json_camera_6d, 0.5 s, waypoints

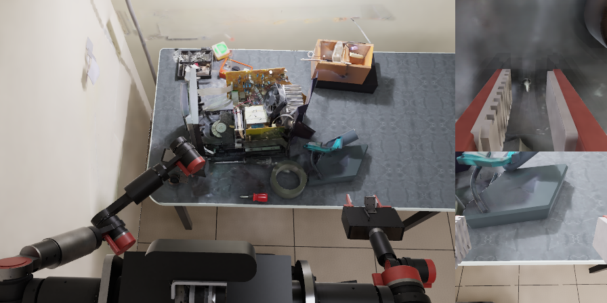R 389 140 1218, 5 -45 89, 100 2 -4, 70. L -131 74 1449, 2 32 95, -97 -21 9, 19. Camera 1383, -1 -38 -92
{"right": {"position": [0.389, 0.140, 1.218], "rotation": [-0.001, -0.892, -0.453, 0.999, 0.021, -0.044], "gripper": 0.070}, "left": {"position": [-0.131, 0.074, 1.449], "rotation": [-0.227, 0.925, -0.304, -0.974, -0.208, 0.093], "gripper": 0.019}}

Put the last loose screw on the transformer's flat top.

{"right": {"position": [0.389, 0.140, 1.218], "rotation": [-0.002, -0.892, -0.453, 0.999, 0.021, -0.046], "gripper": 0.070}, "left": {"position": [-0.129, 0.075, 1.453], "rotation": [-0.226, 0.925, -0.305, -0.974, -0.209, 0.088], "gripper": 0.019}}
